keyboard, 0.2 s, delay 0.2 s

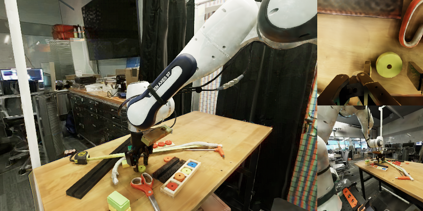R -84 406 585, -1 100 0, -62 0 -79, 50. Camera 423, -1 25 97, 100 3 0

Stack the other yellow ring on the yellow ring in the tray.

> x40
